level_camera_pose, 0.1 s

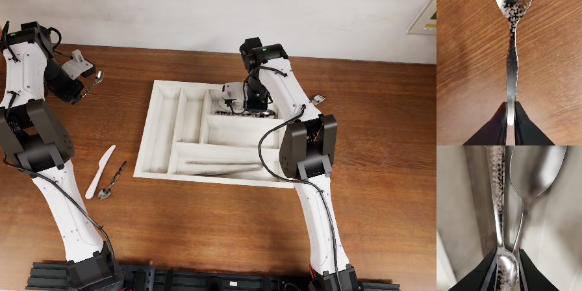R 121 756 506, 2 100 10, 8 -10 99, 21. L -409 711 508, 1 99 15, 83 7 -55, 8. Camera 794, 2 90 45, 100 -2 0
R530689377502600510508490599021 L398678377501599515583507445008

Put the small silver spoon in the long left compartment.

R530685376502600510508490599022 L409672374498599516589509455000
